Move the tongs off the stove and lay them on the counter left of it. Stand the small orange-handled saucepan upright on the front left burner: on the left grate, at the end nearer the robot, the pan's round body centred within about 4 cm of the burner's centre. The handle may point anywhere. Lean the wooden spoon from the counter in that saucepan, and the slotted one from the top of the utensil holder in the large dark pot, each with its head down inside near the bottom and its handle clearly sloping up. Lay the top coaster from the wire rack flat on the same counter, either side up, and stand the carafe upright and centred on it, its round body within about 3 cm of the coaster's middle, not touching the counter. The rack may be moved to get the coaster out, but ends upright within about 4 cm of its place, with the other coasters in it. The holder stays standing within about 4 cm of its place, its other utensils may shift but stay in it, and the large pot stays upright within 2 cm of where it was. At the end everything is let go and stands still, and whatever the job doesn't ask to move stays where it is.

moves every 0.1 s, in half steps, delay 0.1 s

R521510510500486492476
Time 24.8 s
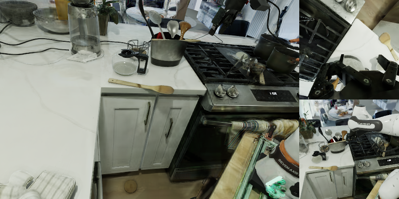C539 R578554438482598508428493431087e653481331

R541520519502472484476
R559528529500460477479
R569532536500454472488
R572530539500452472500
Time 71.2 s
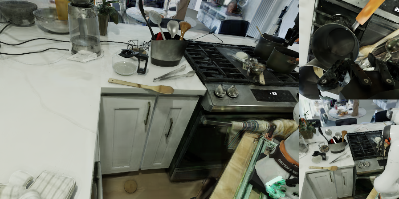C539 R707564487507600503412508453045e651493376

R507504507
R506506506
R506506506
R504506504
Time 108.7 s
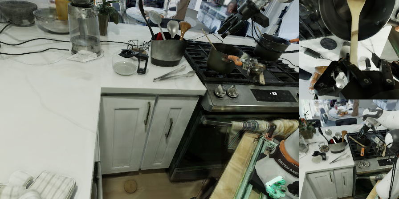C539 R592558463447585501496499400063e645482345

R458498426
R457496427
R447492423500504497500
R460492436
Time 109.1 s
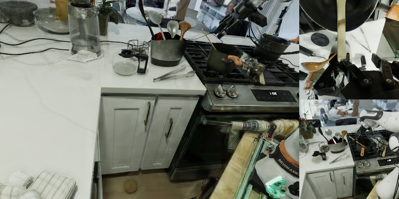C539 R585558456447585500496497400063e646481340

R454494436
R451496436
R440498433
R455500446
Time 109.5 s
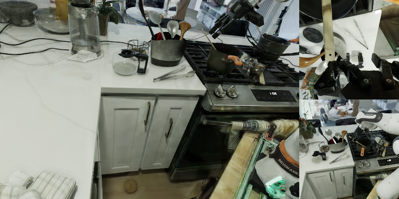C539 R575557447447585500495497400063e648481335

R451504450501502496500
R445506453
R433508451501504496500
R450508460
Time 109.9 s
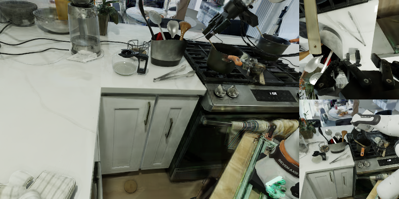C539 R566557442448585501494497400063e648481333

R444510465
R441514471
R428518472503504497500
R444516480
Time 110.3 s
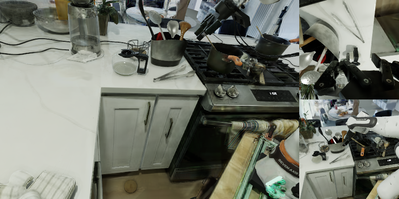C539 R556558438448585502494498400063e646481333

R436524487
R431528495
R419532498
R434524501
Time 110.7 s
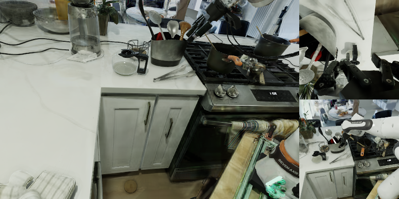C539 R547561435449586503493500400063e643481335

R426524505499502499500
R421522508
R408526509
R426520508
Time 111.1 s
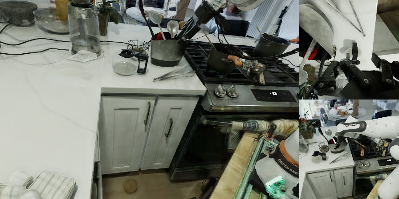C539 R535565435449586504492500400063e638481340

R424524508497504500500
R419524509
R414526509
R426522508
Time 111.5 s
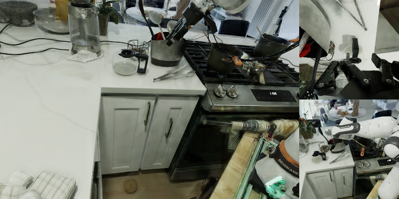C539 R525568435449586504491499400063e633482344

R433522509
R443518511
R450516509
R456514509501502496500
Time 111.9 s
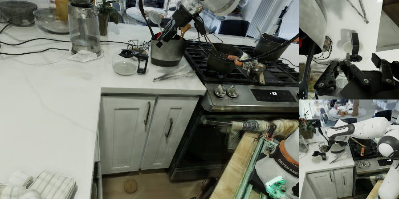C539 R516570435449586503491498400063e628484349

R463512508
R467510507
R473510507
R476510507
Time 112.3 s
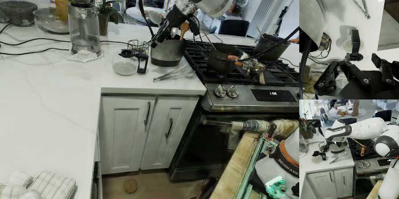C539 R512572435449586504490499401063e625485351

R477510508
R476510507
R482508507
R489506506
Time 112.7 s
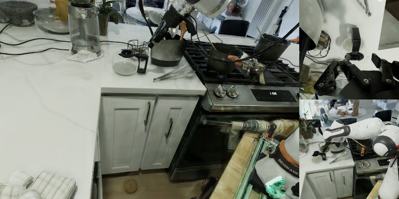C539 R509572435450586504490499401063e623486352

R494506506
R496504504
R496504504
R496504504
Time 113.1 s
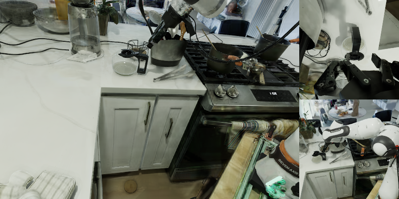C539 R509573435450586504490499401063e623486352

R496504504
R499504504
R501502504
R501500504
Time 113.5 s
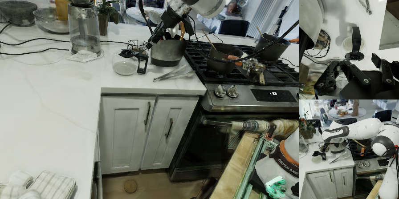C539 R508573435450587504490499401063e622486353

R503498503
hold
hold
hold
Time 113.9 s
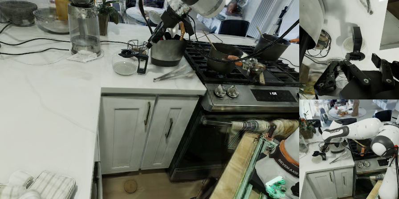C539 R508573436450587505490499401063e622486353

hold
R492528500
R482548501
R479554504
R474558505
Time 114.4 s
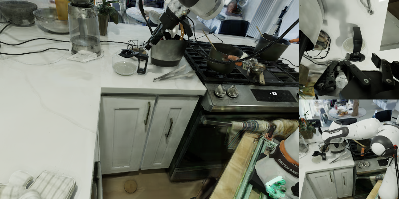C539 R507577436451587504490499401063e620487355

R474550505
R474540505
R476530504
R477524503
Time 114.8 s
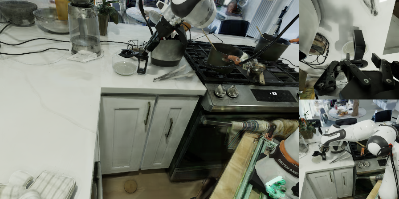C539 R504585437452587505489499401063e617489358

R479518501
R480516500
R480516500
R480516500
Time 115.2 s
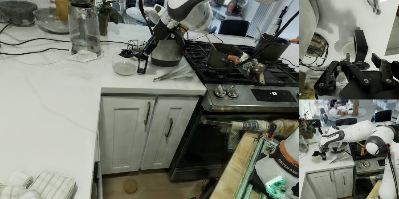C539 R503587437452587505489499401063e615491359

R480518500
R483512500
R487508498
R490502498
